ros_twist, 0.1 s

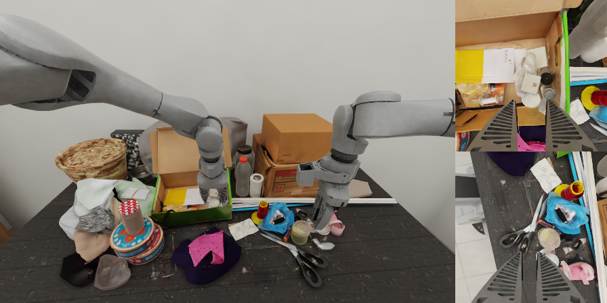R 271 -260 170, 0 0 -100, 98 -18 0, 28. L 414 76 121, 23 1 -97, 2 -100 -1, 57. Base. Camera -119 26 649, 87 0 -50, 0 -100 1

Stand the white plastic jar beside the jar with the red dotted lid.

right_twist: {linear: {x: 0.000, y: 0.000, z: 0.000}, angular: {x: 0.00, y: 0.00, z: 0.00}}
right_gripper: {position: 0.029}
left_twist: {linear: {x: 0.038, y: -0.011, z: -0.045}, angular: {x: 0.02, y: -0.06, z: -0.04}}
left_gripper: {position: 0.057}
cmd_vel: {linear: {x: 0.000, y: 0.000}, angular: {z: 0.00}}
